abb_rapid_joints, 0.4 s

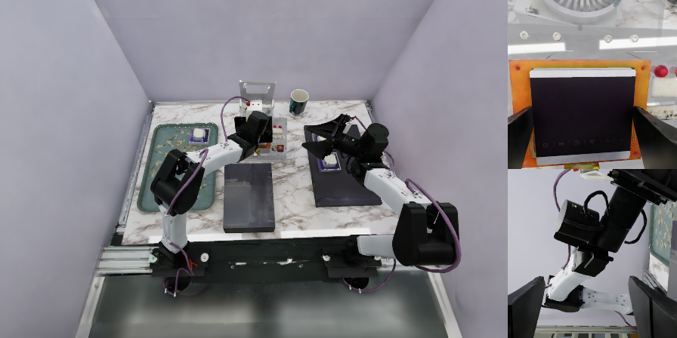R joints 0 77 41 37 -57 91, 331 -139 280, 54 84 -1, -2 0 -100, 77. L joints -37 112 80 2 -26 -22, 470 29 135, 88 -11 -46, -7 -99 10, 88. Camera -111 45 851, 49 -1 -87, -1 -100 0
T_ROB_R: MoveAbsJ [0.2,77.2,40.6,36.6,-56.5,90.9], vmax, fine, tool0;
T_ROB_R: g_MoveTo 76.5;
T_ROB_L: MoveAbsJ [-37.4,112.5,80.0,1.9,-26.1,-22.0], vmax, fine, tool0;
T_ROB_L: g_MoveTo 88.0;

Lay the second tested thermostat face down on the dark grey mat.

T_ROB_R: g_MoveTo 76.4;
T_ROB_L: MoveAbsJ [-40.6,117.8,85.0,-4.6,-33.8,-21.0], vmax, fine, tool0;
T_ROB_L: g_MoveTo 87.9;
